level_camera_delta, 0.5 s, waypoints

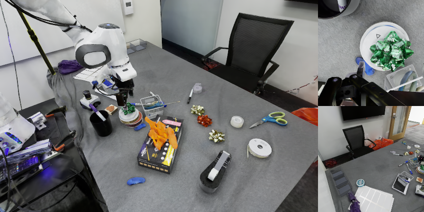R -170 504 596, 2 100 0, 19 0 98, 87. Camera 616, -4 66 75, 100 5 0

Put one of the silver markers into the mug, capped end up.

R490443551499490493470
